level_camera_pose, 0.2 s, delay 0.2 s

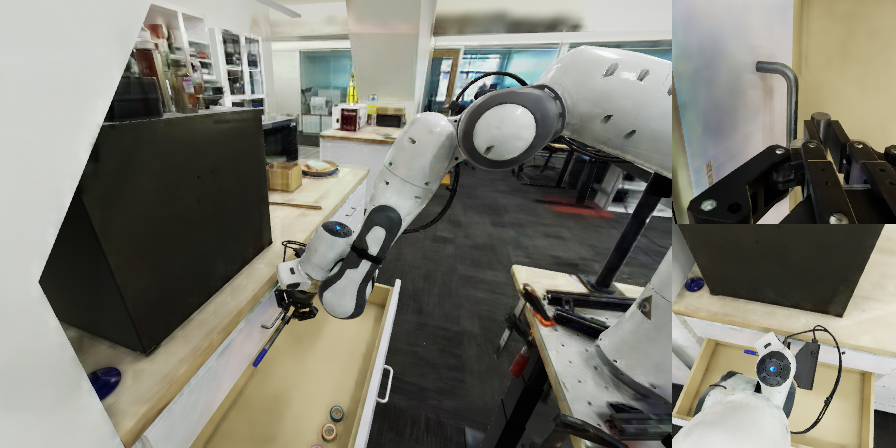R -124 596 578, -39 91 11, 86 41 -31, 14. Camera 469, 1 45 89, 100 -3 0
R469649395461591511586541469014

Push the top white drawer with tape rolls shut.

R483660389464593510587537468000
